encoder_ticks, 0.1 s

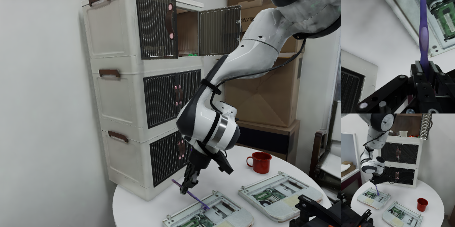R joints -24 62 34 -119 32 188 -99, 555 141 117, 24 39 -89, -84 54 1, 13. Camera 18 501 580, 82 -50 -26, -53 -84 -6
1775,2752,2431,689,2411,4190,925,13

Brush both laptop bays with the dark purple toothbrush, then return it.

1748,2716,2450,655,2414,4180,926,0
